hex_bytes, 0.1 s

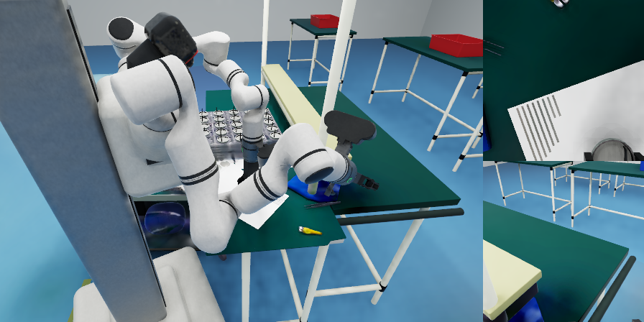R 294 425 525, 59 58 56, 69 0 -72, 62. L 29 590 662, -1 100 -1, -85 -1 -53, 47. Camera 629, 0 58 82, 100 0 0

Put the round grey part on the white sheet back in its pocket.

800800800800800800000788802787800800800684
